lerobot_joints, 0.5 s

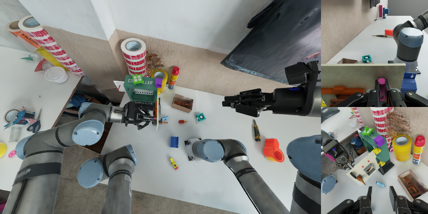R joints -98 -36 -116 -94 129 -32, 183 -293 454, 41 58 -70, 61 -75 -26, 33. L joints -77 -55 -140 -113 32 133, 209 -15 239, -12 -90 -42, -99 14 -1, 13. Camera 69 6 762, 37 -13 -92, -15 -99 7
{"right_j1.pos": -98.0, "right_j2.pos": -36.0, "right_j3.pos": -115.7, "right_j4.pos": -93.5, "right_j5.pos": 129.2, "right_j6.pos": -32.3, "right_grip.pos": 38, "left_j1.pos": -76.6, "left_j2.pos": -55.3, "left_j3.pos": -139.8, "left_j4.pos": -112.9, "left_j5.pos": 32.2, "left_j6.pos": 132.9, "left_grip.pos": 15}

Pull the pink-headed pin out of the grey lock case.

{"right_j1.pos": -98.0, "right_j2.pos": -36.0, "right_j3.pos": -115.7, "right_j4.pos": -93.5, "right_j5.pos": 129.2, "right_j6.pos": -32.3, "right_grip.pos": 39, "left_j1.pos": -77.0, "left_j2.pos": -53.8, "left_j3.pos": -135.8, "left_j4.pos": -116.8, "left_j5.pos": 33.3, "left_j6.pos": 130.5, "left_grip.pos": 0}
